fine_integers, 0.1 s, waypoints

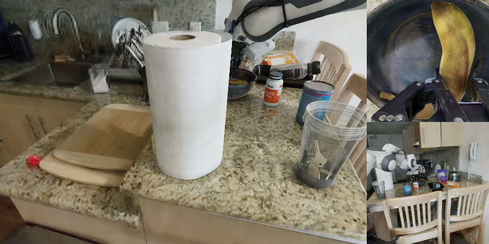R 808 6 52, 27 -1 -96, -17 98 -5, 31. Camera 258 589 369, 69 -50 -53, -60 -80 -3
80784,647,5199,-2532,28605,-446,3133

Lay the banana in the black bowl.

80751,527,4796,-2507,28582,-413,3102
